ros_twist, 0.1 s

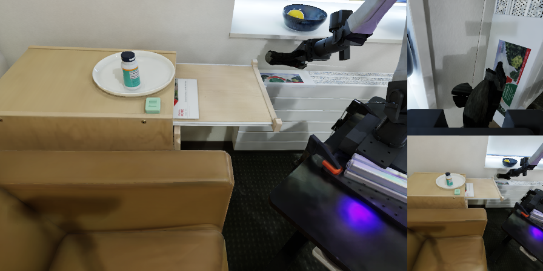R 418 -275 143, 67 -35 -65, -56 34 -76, 22. Camera 18 627 598, 48 -51 -72, -68 -73 7

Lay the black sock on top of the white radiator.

twist: {linear: {x: 0.006, y: -0.007, z: -0.025}, angular: {x: -0.02, y: 0.04, z: 0.00}}
gripper: {position: 0.015}
